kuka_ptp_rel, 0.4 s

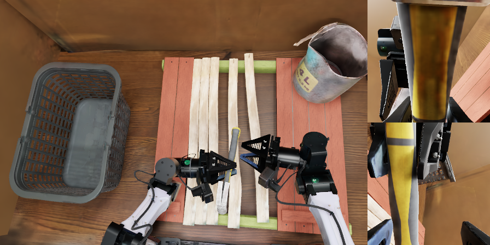R joints 6 79 46 7 -73 -92, 304 -55 263, 17 98 -13, 41 5 91, 60. L joints -20 87 33 62 69 55, 254 -17 261, 1 -100 6, -45 -6 -89, 29. Camera 156 7 1128, 26 13 -96, 4 -99 -13

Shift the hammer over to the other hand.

R: PTP_REL {A1 3.38, A2 -14.65, A3 -4.85, A4 -6.00, A5 3.30, A6 4.18}
R: GRIP(60.2)
L: PTP_REL {A1 0.11, A2 0.12, A3 -0.03, A4 0.40, A5 0.11, A6 -0.36}
L: GRIP(0.0)
